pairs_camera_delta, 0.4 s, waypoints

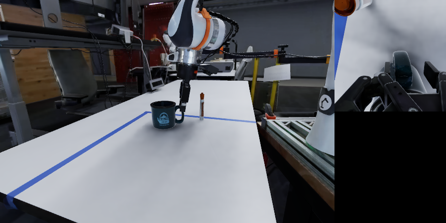R 60 -15 721, -11 95 29, -2 28 -96, 54. Camera 275, -3 -96 -29

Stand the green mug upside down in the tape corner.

position x=-3 y=+14 z=+11 rotation rx=+0.4 ry=-0.6 rz=+2.0 grip=-1
